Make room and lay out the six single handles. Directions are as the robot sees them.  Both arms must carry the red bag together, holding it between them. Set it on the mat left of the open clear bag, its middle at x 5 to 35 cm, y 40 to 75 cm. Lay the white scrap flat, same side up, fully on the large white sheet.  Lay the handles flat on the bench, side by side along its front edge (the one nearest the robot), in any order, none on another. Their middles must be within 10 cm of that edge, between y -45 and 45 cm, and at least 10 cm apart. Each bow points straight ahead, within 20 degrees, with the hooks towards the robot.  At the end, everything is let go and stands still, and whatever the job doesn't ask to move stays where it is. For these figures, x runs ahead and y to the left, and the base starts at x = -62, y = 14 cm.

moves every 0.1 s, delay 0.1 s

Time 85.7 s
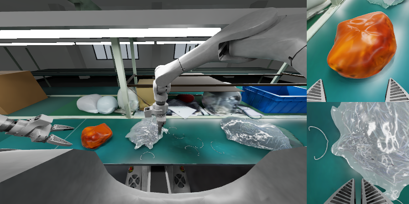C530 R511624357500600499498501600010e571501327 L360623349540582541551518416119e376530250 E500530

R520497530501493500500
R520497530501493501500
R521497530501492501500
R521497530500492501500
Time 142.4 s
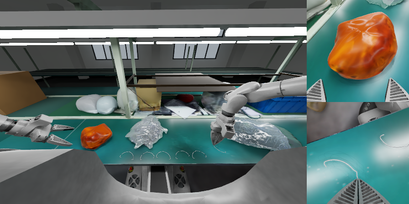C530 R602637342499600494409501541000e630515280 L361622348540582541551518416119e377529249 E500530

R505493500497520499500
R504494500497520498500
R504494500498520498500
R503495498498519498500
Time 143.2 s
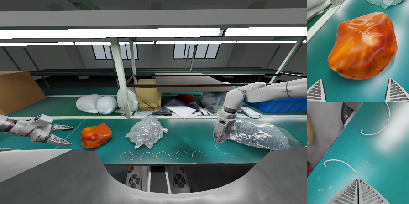C530 R605634339498599487446510584000e631516277 L361622348540582541551518416119e377529249 E500530

R502495500499519497500
R500496500500520497500
R501498498500520497500
R500499496500520498500
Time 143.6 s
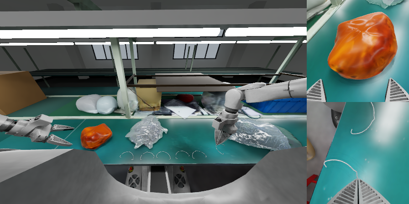C530 R606633339498599487472512595000e631515275 L361622348540582541551518416119e377529249 E500530

R499500496501520498500
R498501496501520498500e501499495
R498502497502520498500e501498496
R500502498503519497500
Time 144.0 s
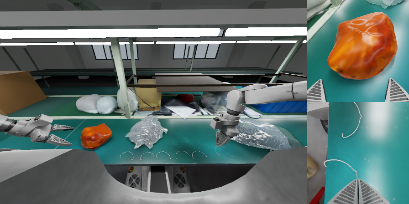C530 R606634336498599488501512599000e632516272 L361622348540582541551518416119e377529249 E500530

R498503498504519497500
R496505496504519498500
R496507494505519498500
R496508494505518499500
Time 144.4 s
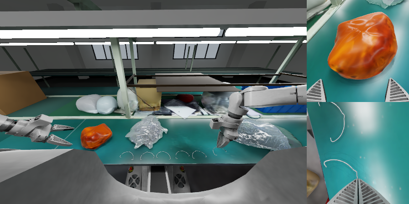C530 R606637335500600495528505596000e632520268 L361622348540582541551518416119e377529249 E500530

R495508495505516500500
R496506496504512500500
R496505497502506500500
R497504502
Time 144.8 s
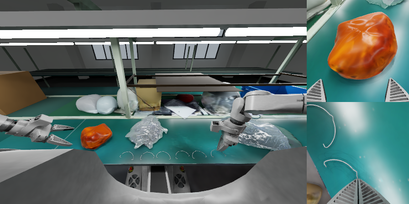C530 R605640333500600500544500590000e632525264 L361622348540582541551518416119e377529249 E500530

R498506502
R498507500
R498505501
R498503501
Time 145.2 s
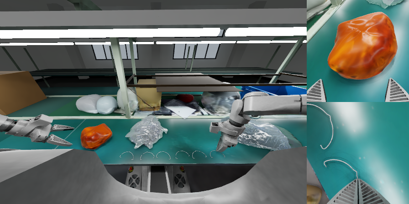C530 R605642333500600500544500590000e632525264 L361622348540582541551518416119e377529249 E500530

R498500502
R498499503
R498499503
R497499503
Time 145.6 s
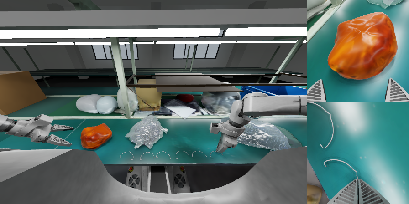C530 R605643332500600500544500590000e632525264 L361622348540582541551518416119e377529249 E500530

R498499503
R499499502
hold
hold
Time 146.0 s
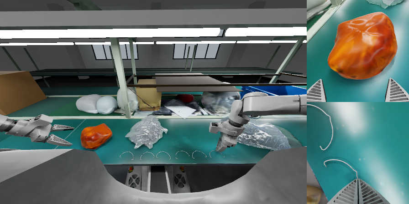C530 R605642333500600500544500590000e632525265 L361622348540582541551518416119e377529249 E500530

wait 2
R500500500500500500530 L500488500
R500500500500500500530 L500476500
R500489500500500500521 L501474496
R500478500 L501476495
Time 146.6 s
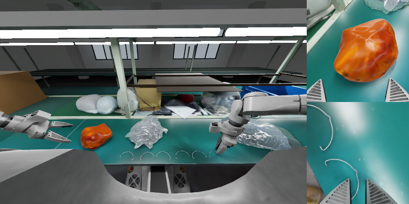C530 R605642332500600499543501590029e632524264 L360612350540581544551520416119e377525248 E500530

R499466505 L502481493
R500459510 L502485492497501500500
R501468511 L501497491497500500500
R501484505 L501508491496500500500
